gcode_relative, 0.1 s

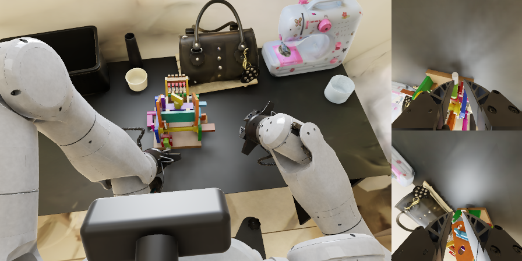R 437 -195 144, 62 17 -76, -72 51 -47, 21. L 401 41 50, 56 -23 -79, 2 96 -26, 29. Camera 0 -27 856, 51 -4 -86, -7 -100 0

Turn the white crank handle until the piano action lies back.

T1 G91 G1 X0.0 Y0.0 Z0.0 A0.0 B0.0 C0.0 S21.1
T2 G91 G1 X0.1 Y16.7 Z10.3 A0.3 B1.0 C0.1 S30.4
